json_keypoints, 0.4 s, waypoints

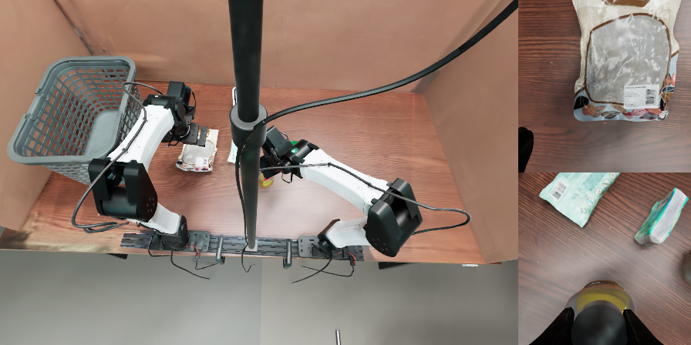R 246 -34 155, 42 24 -87, 51 -86 1, 30. L 312 247 177, 26 11 -96, 0 -99 -12, 99. Camera -159 -11 880, 45 0 -89, 4 -100 2
{"right": {"points": [195.1, -63.2, 259.8, 233.0, -12.8, 154.6, 258.4, -56.0, 155.0]}, "left": {"points": [280.7, 233.6, 292.1, 311.9, 188.3, 170.0, 311.9, 306.3, 184.1]}}

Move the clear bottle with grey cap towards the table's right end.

{"right": {"points": [198.2, -88.4, 290.3, 237.1, -39.5, 185.5, 260.0, -78.3, 185.5]}, "left": {"points": [281.4, 233.1, 292.1, 312.3, 187.5, 170.0, 312.0, 306.0, 183.9]}}
